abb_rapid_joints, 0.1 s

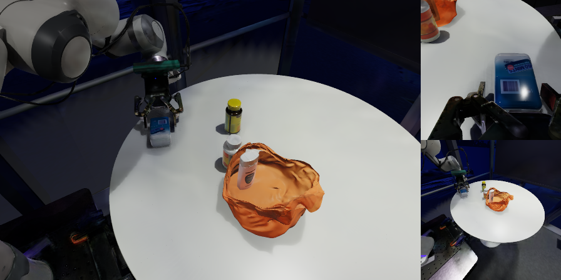R joints 25 50 16 -79 -33 72 -19, 477 206 23, -34 -76 -55, -91 40 2, 84. Camera 268 -398 617, 37 58 -72, 84 -54 0
MoveAbsJ [24.8,49.7,16.4,-78.7,-33.1,71.7,-18.6], vmax, fine, tool0;
g_MoveTo 84.3;

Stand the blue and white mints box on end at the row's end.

MoveAbsJ [24.2,48.0,16.7,-81.9,-32.9,74.3,-17.0], vmax, fine, tool0;
g_MoveTo 43.2;
